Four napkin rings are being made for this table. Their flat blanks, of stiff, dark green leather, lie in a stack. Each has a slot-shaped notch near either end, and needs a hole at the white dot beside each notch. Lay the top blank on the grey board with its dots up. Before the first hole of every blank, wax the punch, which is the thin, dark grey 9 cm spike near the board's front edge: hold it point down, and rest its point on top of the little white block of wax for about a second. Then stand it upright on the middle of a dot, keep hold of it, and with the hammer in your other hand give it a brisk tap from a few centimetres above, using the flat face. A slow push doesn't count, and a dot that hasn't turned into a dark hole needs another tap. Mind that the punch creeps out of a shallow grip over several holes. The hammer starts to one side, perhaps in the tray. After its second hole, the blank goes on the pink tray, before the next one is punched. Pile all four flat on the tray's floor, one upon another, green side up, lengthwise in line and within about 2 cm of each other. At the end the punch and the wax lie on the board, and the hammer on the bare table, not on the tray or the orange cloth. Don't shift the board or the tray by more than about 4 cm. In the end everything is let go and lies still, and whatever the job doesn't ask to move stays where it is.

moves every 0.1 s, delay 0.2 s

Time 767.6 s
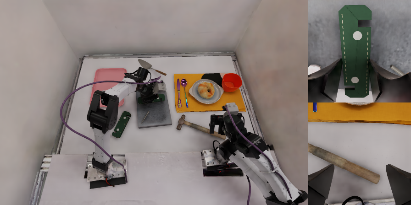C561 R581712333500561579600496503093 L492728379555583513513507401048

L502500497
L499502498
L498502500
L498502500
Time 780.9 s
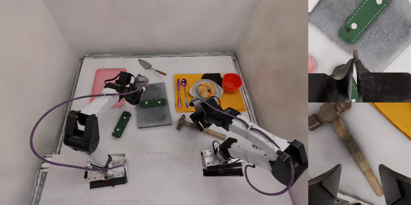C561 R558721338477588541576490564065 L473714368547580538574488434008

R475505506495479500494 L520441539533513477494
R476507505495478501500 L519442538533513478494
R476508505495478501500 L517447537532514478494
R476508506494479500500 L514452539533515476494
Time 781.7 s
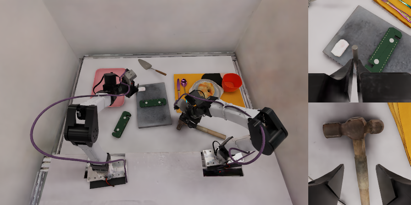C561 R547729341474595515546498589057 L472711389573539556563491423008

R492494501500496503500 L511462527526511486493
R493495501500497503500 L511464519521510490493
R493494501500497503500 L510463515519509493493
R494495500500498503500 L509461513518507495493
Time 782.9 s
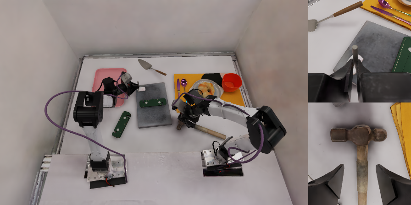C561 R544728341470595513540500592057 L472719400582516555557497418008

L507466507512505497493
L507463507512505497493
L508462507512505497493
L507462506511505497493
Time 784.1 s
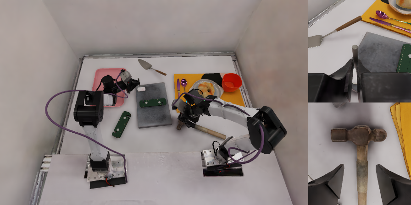C561 R544728341470594513540500592057 L474712402585508553552504415008

L499504501
L499504501
L499504501
L500504500
L500503500
L499504500
L499503501
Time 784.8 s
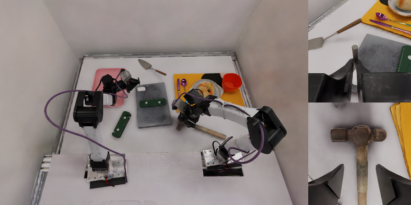C561 R544728341470594513540500592057 L474710402585507552552505415008

L499502501
L499502501
hold
hold
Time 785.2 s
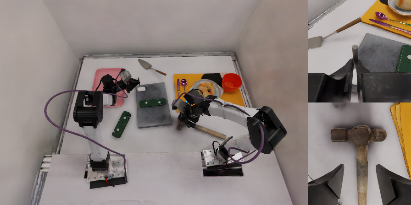C561 R544728341470594513540500592057 L474711402585508552552504415008

R497504504500499499494 L503510504498499500493
R492508507500498499494 L506519508496500500493
R490517509500498499495 L505523507495500500493
R489521511 L505528503493500500493
R491518512 L505526496493501500493
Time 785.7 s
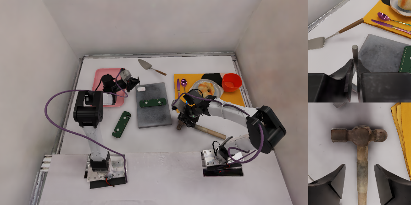C561 R543729341470595512539500592051 L473711404584508554553505416008

R493516510 L505520496494501500493
R496516506 L505518496495501500493
R498517503 L505518496495501500493
R500518501 L505519495495501500493
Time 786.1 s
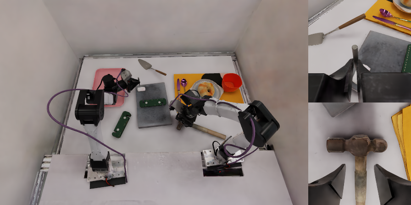C561 R541733343470595513539500592051 L473714405584509554554502416008

R499516502 L505518495495501500493
R499515502 L505520495495501500493
R499515502 L505522495495501500493
R500514501 L506522495495502500493
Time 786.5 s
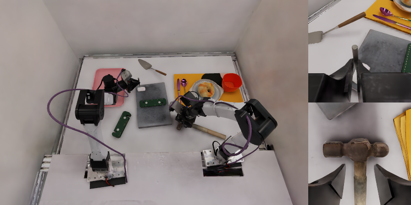C561 R541737344470594513539500592051 L473716404583510554554501416008

R500511500 L506519495495502500493
R501508500 L506515495496502500493
R501507500 L506513495497502500493
R501507500 L505512496497502500493
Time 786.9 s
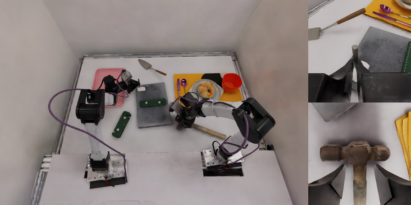C561 R541739344470594513539500592051 L473718404583511554554499416008

R501507500 L505512496497502500493
R501506499 L505511496
R501504500 L505507496
R502503499 L505503497
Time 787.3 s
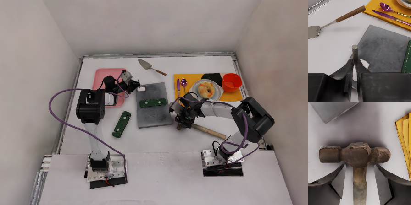C561 R540739344470594513539499592051 L473720404583512554554498416008

R502503498 L504501498
R502503498 L502501498
R502503498 L501501498
R502503498
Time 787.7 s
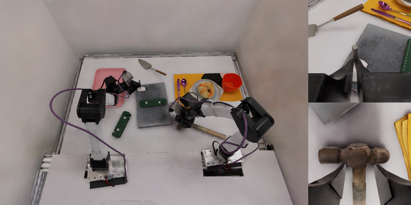C561 R540739344469594514539499592051 L474721404584513553554498416008

R502503498
R502503498
R502503498
R502503498
R502501498499499500484 L500503499
R502499498499499500484 L500504499
R502499498498500499460 L500504499
R501499498498500500464 L500504499
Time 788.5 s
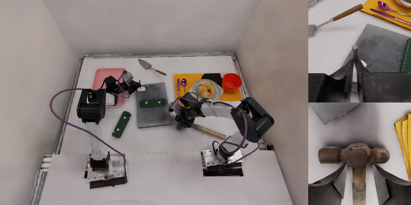C561 R540739344469594514538499592041 L475721403584513552553498415008

R501499498498500500474 L499504499
R502496498498500500480 L499504499
R502496498499500500480 L499504499
R501497497499500500480 L499504499
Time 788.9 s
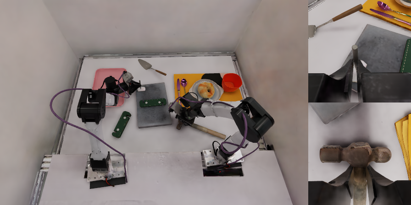C561 R540739344469594513538499592021 L475721403585512552553498415008

R501497497 L499504499
R501497498 L499504499
R502497498 L499504500
R502497498 L499504499
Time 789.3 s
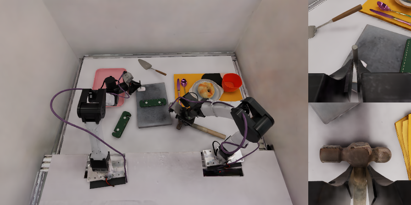C561 R540739344469594513538499592021 L475721403585512552552498415008

R501497498 L499503499
R501497497 L499503499
R501497497 L499504499
R501497498 L499503499
R500497499 L499503499
R500496499 L499503499
R500497499 L499503499
R499497499 L499503499
R497497501 L499503499
R496497503 L499503499
R496497503 L499503499
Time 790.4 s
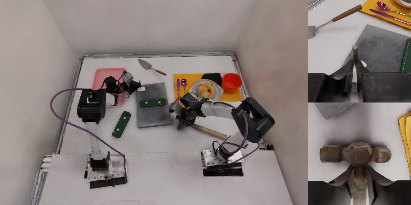C561 R541739343471595512538500593021 L475721403585512552552499415008

R496498504 L499503499
R496498503 L499503500
R496492503 L499501499
R496486503 L499498499
R495473504502499501490
R493461508504498502490 L500498499
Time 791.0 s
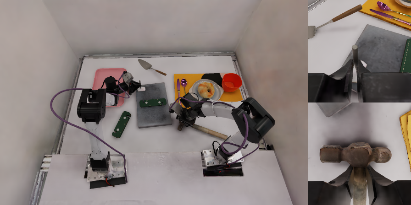C561 R542739342472595511538501593021 L475721403585512552552499415008

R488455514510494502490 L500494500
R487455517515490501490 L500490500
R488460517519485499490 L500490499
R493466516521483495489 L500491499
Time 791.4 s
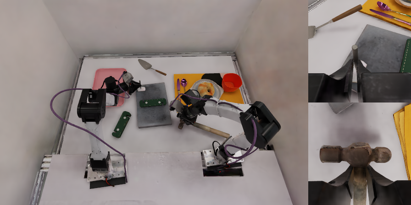C561 R541730343470594513536499593016 L475721403585512552552499415008

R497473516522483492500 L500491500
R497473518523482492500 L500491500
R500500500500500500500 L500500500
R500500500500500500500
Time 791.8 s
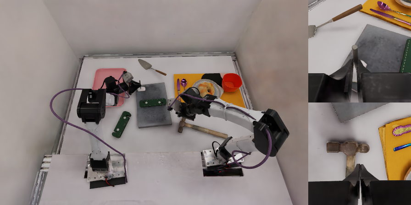C561 R537719345466591523521483596000 L475721403584512552553498415008

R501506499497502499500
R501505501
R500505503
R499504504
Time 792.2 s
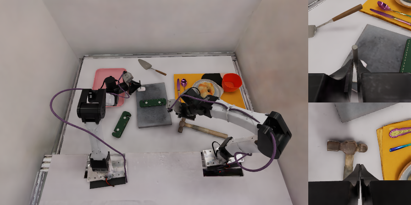C561 R536717344465590524518481597000 L475721403584512552553498415008

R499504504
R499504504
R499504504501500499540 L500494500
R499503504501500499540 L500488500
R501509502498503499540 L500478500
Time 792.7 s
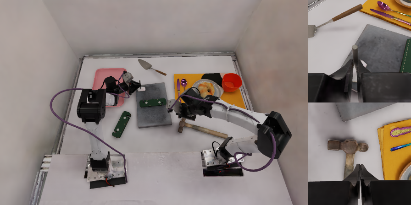C561 R537717344465591524518482597003 L475721403584512552553498415008

R504514500495506499522 L500469500
R504512499495506500518 L500469501
R506515497493508500509 L501464503505501500493
R507517495492508501500 L501459505508501500493
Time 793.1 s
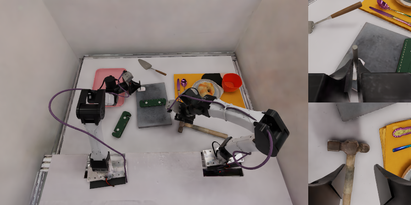C561 R537719344467592522519484597055 L474721402584516552554493416008

R508520493491509500500 L501455507510501499493
R509521491490508500500 L502450510513501499493
R506515491493506500500 L502450511515501499493
R505513492493505500500 L502453512515501499493
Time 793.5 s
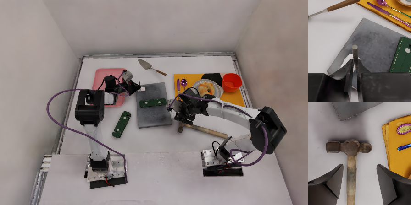C561 R538723344469593518526490596059 L474721400584520551554486417008

R505513492494505500500 L502455512515502499493
R506514492493505500500 L502456512516502499493
R508515492493506500500 L502455513516502499493
R508515492493506500500 L502455513517502499493
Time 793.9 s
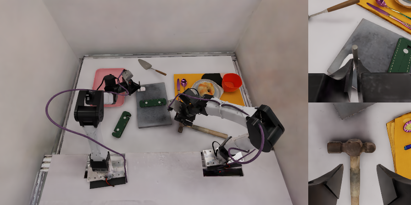C561 R539725343470594516529493595059 L474721400583521551554486417008

R507512492494505500500 L502457513516502499493
R505510492495503499500 L502465511514502499493
R504507493496502500500 L502478507510502499493
R504506494497502500500 L502493502505502499493
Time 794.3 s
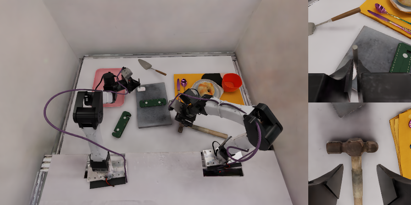C561 R540728343470594514533497594059 L474713402583517552554492416008

R504506494497501500500 L502501499
R504506494497501500500 L501504499
R504505495497501499500 L500506499
R503503496 L500507499
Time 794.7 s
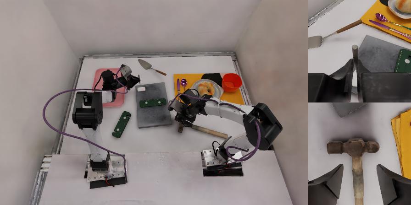C561 R540728342470595513534498594059 L475708403584512552553499415008

R502502498 L500507499
R502501498 L500507499
R502501499 L500507499
L500507499
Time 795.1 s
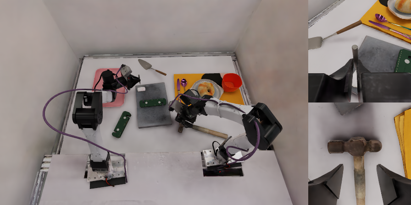C561 R541729341471595511535499594059 L475707403585512552552499415008

L500507499
L500507499
L500506499
L500505499
L499503500
L499502500
L500502499
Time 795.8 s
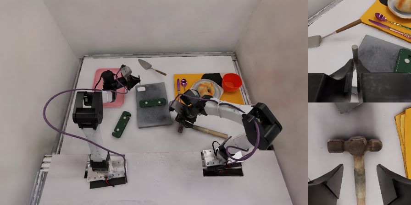C561 R541729341471595511535500594059 L475708403585512552552498415008

hold
hold
R501504500501498501490
R502509499501496502490
R502515499501496502493
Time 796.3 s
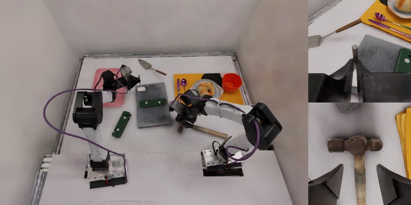C561 R541729341471595511535500594058 L475709403585512552552498415008

R499516501502495503500
R495514505503496503500
R494509506503497504500
R493506507504497503500
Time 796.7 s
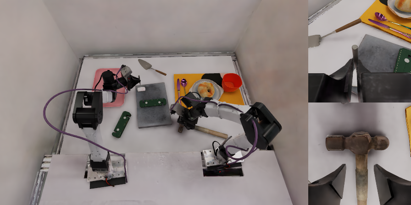C561 R543734339472596508533502594050 L475709403585512552552498415008

R494506507504498503500
R494507506503498503500
R495507505502498502500
R495507505502498502500
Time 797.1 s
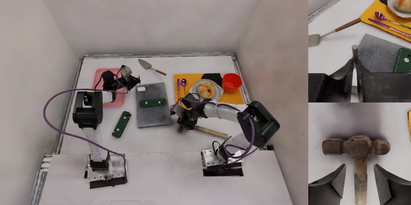C561 R543737340471595509532501595050 L475709403585513552552497415008

R495506505503498502500
R495504504503498502500
R496502504503499502500
R496500504502499502500
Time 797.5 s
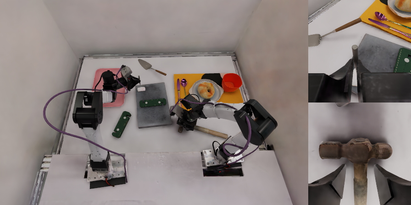C561 R543739340471595509532501595050 L475709403585513552553497415008

R496500503502499502500
R497500502
R497500502
R497500502
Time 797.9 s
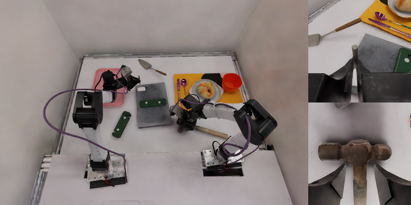C561 R542739340470595509532501595050 L475709403585513552553497415008

hold
hold
hold
hold
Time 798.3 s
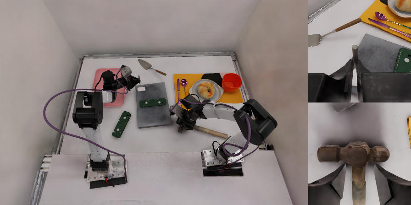C561 R542739341469594511531500595050 L475709403585513552553497415008

hold
R500499499500499500485
R501498499500499500485
R501498499499500500460
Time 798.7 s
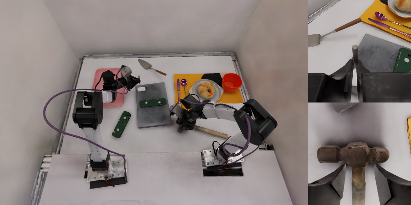C561 R542739341468594511531499595048 L475709403585513552553497415008

R501498498499500500464
R501499499499500499474
R501499500500501499480
R501499500500501499480
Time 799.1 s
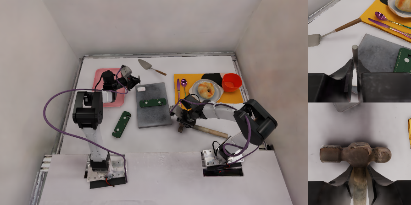C561 R541739341468594510530500595021 L475709403585513552553497415008

R501499500500501499480
R501492500
R501486500
R500472501501499499490
R499459503503498500490
R493450511511494501490
R485445521519490503490
